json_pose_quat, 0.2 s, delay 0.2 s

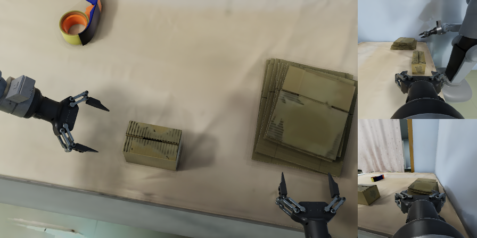R 417 -195 121, 95 17 -27, 17 -98 -3, 103. L 436 279 110, -2 -81 -59, -100 2 0, 103. Camera 115 43 1167, 34 6 -94, 17 -98 0
{"right": {"position": [0.417, -0.195, 0.121], "rotation": [0.064, -0.795, -0.061, -0.600], "gripper": 0.103}, "left": {"position": [0.436, 0.279, 0.110], "rotation": [0.324, 0.626, -0.635, 0.316], "gripper": 0.103}}

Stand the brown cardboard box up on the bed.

{"left": {"position": [0.439, 0.256, 0.095], "rotation": [0.322, 0.627, -0.635, 0.317]}}
